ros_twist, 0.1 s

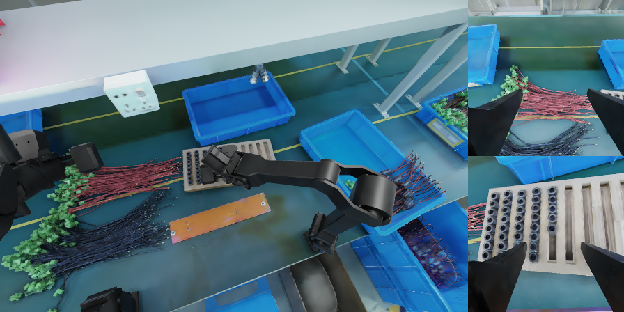R 304 -79 68, 53 7 -84, -11 -98 -15, 72. L 354 299 282, 75 -1 -66, -1 -100 1, 86. Camera 0 -16 715, 47 -15 -87, -30 -95 0

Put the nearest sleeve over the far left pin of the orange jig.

right_twist: {linear: {x: 0.022, y: 0.010, z: 0.000}, angular: {x: 0.02, y: 0.10, z: -0.01}}
right_gripper: {position: 0.027}
left_twist: {linear: {x: 0.000, y: 0.000, z: 0.000}, angular: {x: 0.00, y: 0.00, z: 0.00}}
left_gripper: {position: 0.086}
